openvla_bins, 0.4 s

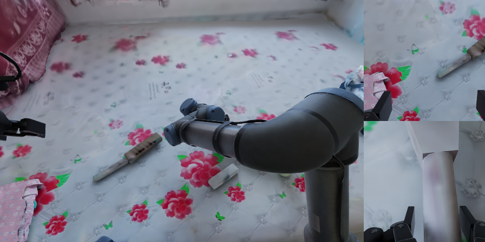R 222 124 987, 65 59 47, -17 72 -67, 50. L -401 37 538, -7 25 97, 99 -7 9, 87. Camera 841, 2 -68 -74

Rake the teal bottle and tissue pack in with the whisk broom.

129 116 141 128 128 128 49 128 128 128 128 128 128 254
